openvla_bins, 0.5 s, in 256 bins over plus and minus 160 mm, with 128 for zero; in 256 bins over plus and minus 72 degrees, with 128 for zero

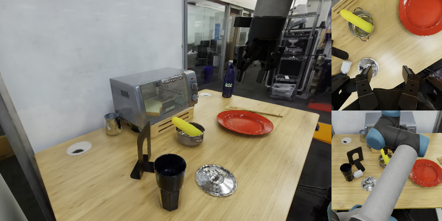R 250 -94 472, -3 87 49, 99 -5 16, 56. Camera 401, -2 -91 -41

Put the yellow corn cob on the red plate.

79 169 198 145 71 117 168
